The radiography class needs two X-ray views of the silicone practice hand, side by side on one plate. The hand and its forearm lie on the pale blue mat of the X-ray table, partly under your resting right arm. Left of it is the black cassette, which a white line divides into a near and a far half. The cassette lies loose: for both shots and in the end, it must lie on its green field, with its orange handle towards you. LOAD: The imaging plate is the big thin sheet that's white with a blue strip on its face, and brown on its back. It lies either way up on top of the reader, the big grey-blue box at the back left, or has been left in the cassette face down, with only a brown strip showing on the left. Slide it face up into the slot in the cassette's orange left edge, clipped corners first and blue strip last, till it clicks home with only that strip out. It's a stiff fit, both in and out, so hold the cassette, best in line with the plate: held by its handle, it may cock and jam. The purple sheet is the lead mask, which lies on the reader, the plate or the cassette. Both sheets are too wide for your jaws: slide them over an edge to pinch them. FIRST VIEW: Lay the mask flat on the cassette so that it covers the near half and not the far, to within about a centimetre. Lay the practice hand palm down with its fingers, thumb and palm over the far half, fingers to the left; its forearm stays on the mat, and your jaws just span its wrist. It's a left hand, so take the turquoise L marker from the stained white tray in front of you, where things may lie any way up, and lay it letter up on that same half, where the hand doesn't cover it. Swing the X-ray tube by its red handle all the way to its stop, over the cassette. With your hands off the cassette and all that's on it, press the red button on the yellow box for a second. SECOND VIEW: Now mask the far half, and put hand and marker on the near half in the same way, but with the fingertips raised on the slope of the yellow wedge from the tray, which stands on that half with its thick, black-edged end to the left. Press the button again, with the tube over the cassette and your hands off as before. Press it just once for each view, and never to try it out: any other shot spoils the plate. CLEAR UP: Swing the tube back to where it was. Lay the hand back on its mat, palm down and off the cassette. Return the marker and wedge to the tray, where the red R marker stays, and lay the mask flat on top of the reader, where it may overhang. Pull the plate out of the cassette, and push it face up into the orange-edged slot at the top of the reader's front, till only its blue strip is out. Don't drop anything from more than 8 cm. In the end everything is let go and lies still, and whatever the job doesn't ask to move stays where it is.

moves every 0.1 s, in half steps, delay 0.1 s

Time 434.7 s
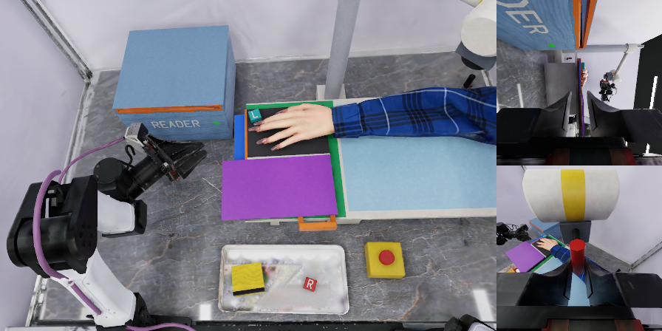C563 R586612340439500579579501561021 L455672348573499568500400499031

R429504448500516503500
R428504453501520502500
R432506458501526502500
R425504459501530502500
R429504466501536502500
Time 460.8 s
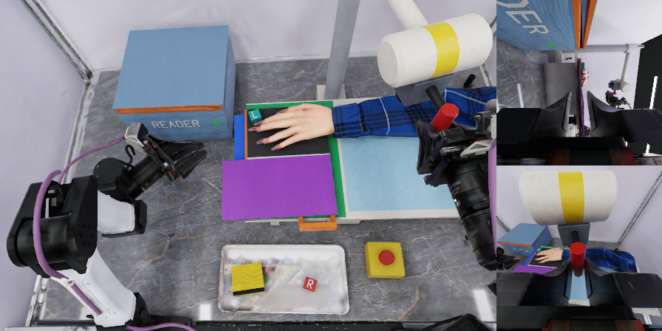C563 R560611325484501599599500516021 L455672348573499568500400499031

R540502519507446496500
R534502518507446496500
R534504521506444495500
R536504524506444495500
R535504523503448495500
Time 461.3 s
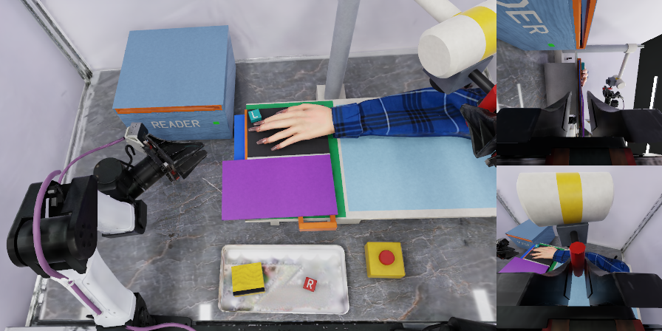C563 R573611331464499593593500536021 L455672348573499568500400499031

R536500524505446493500
R539502530503446495500
R529504525505452493500
R536504533506464495500
R537504534505474496500
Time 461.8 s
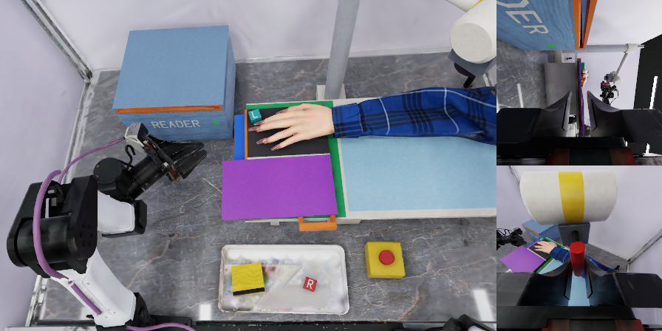C563 R585611340441499581581500559021 L455672348573499568500400499031

R536504535505482496500
R547504549503490497500
R553504555
R546504550
R551504559503506497500
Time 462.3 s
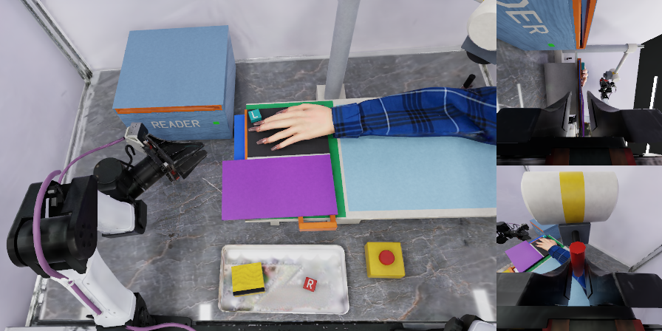C563 R592611347434499575575501567021 L455672348573499568500400499031

R551506562503508497500
R557504572503508497500
R558506577503510497500
R551504572502510499500
R545504567502510499500
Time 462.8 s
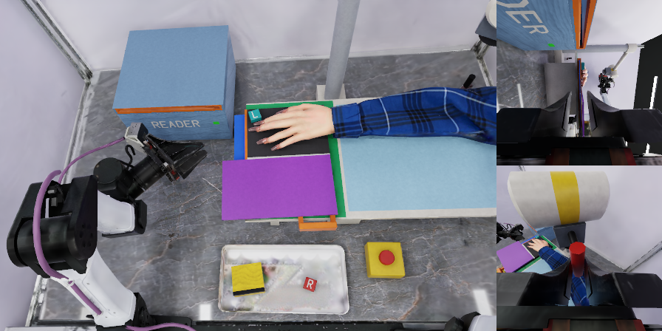C563 R600611359433499574574500567021 L455672348573499568500400499031

R539504561502510499500
R534504555502512499500
R529506549502512499500
R526506549502512499500
R526506546500512500500
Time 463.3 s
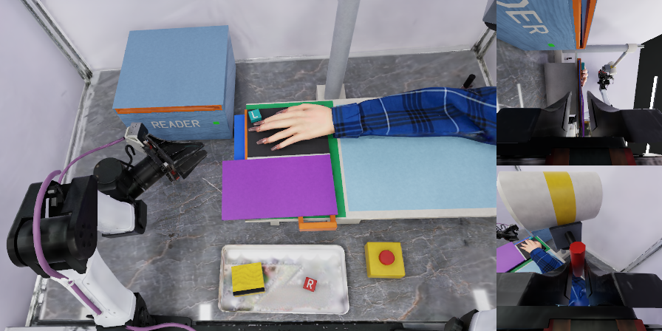C563 R605611367432499573573500568020 L455672348573499568500400499031

R525506544500512500500
R522506534500514500500
R520506533500514500500
R520506530500514500500
R520506533500514500500
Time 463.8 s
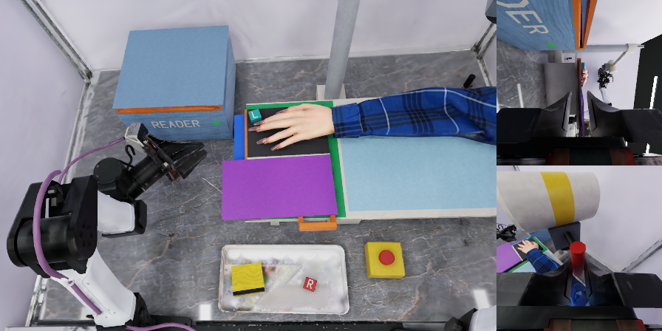C563 R606611371432499573573500568020 L455672348573499568500400499031

R522504534500514500500
R522504534502514499500
R522504534502514499500
R519504528502514499500
R518504524502514499500
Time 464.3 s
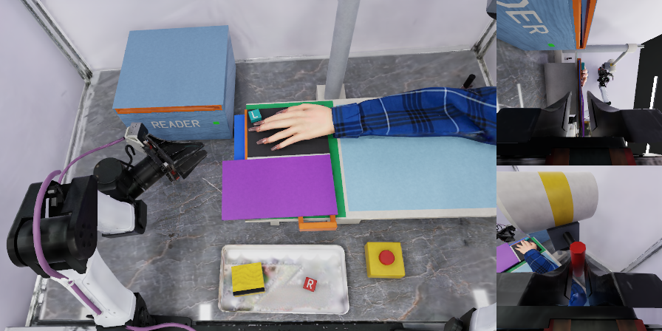C563 R607611373431499573573500569020 L455672348573499568500400499031

R515504521502514499500
R515504521502516499500
R517504520502516499500
R517504520502516499500
R516504518502514499500
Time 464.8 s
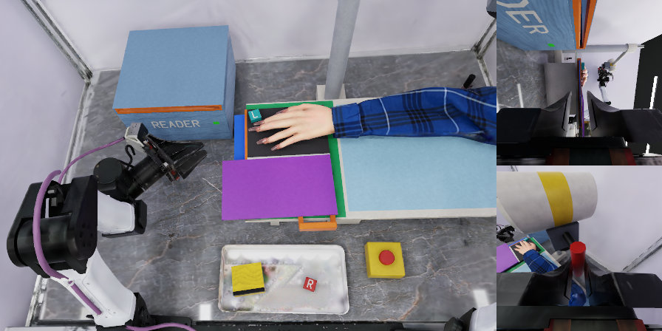C563 R608611374432499574574500568020 L455672348573499568500400499031

R513506515502512499500
R513504512502510499500
R513504512502510499500
R513504512502510499540
R513504512502510499540
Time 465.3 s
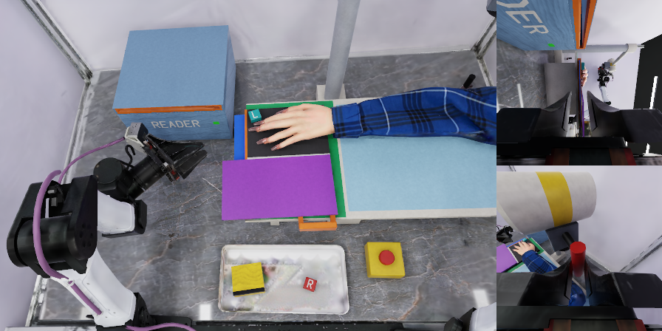C563 R608611375434499575575499566029 L455672348573499568500400499031

R508504509500506500540
R496504498500498500524
R489502494498492501519
R488500492498492501510
R488502492498492501500
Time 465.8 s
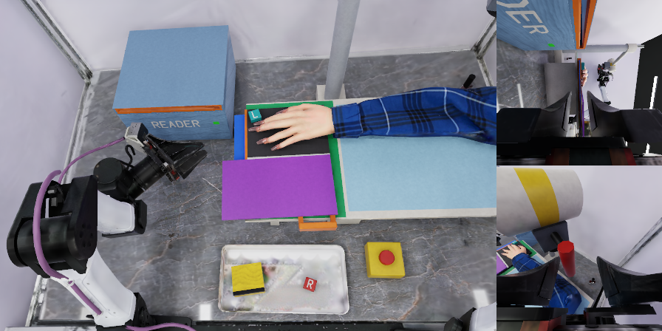C563 R611612377439499579579498561080 L455672348573499568500400499031

R488502492498492501500
R491502492498494501500
R510502465500514500500
R530500440500536500500
R522508402499542493500
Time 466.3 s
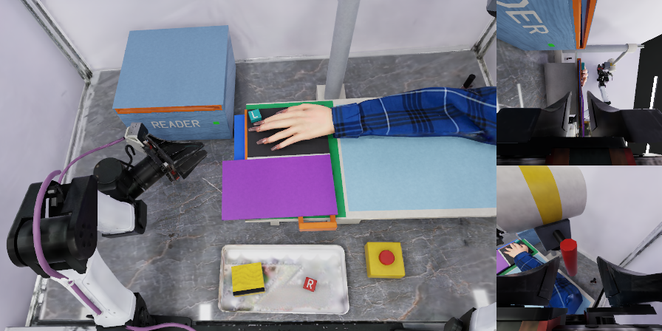C563 R609617375439501579579504561080 L455672348573499568500400499031

R511482377504540480500
R473478373508524467500
R435500382503508461500
R404536419493492461500
R388566449484484463500
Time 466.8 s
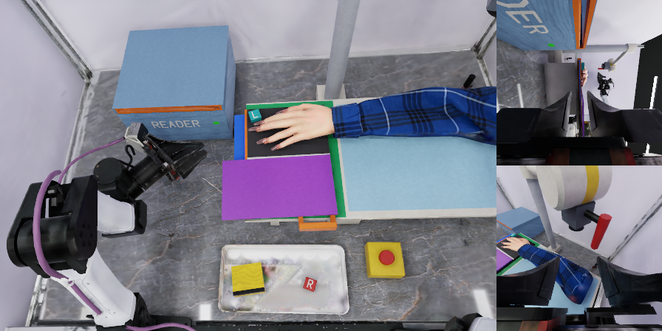C563 R603615352450506586585488551080 L455672348573499568500400499031

R373580478480476464500
R371588484476474466500
R374580485477472461500
R377570482479470460500
R384560478481466456500
